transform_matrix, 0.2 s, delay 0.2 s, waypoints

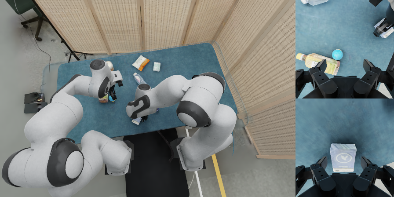R 221 107 25, -33 18 -92, -49 -87 0, 76. L 365 255 192, 0 0 -100, -95 -32 1, 85. Camera -37 44 1114, 35 -2 -94, -5 -100 0
right matrix: 0.803 -0.493 -0.335 0.221 -0.457 -0.870 0.185 0.107 -0.382 0.005 -0.924 0.025; gripper: 0.076
left matrix: 0.316 -0.949 -0.005 0.365 -0.949 -0.316 -0.002 0.255 0.000 0.005 -1.000 0.192; gripper: 0.085

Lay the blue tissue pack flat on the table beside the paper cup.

right matrix: 0.804 -0.494 -0.330 0.222 -0.460 -0.869 0.181 0.109 -0.377 0.006 -0.926 0.024
left matrix: 0.315 -0.949 -0.004 0.365 -0.949 -0.315 0.007 0.255 -0.008 0.002 -1.000 0.193
